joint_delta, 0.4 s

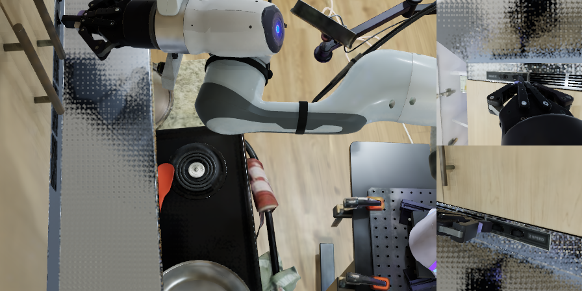R joints -7 12 -4 -79 -2 167 0, 803 -155 936, 94 -19 -27, 19 98 -1, 0. Camera 544 424 1781, 1 -40 -92, -100 -3 0

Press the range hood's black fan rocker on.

R499516501521504492497499
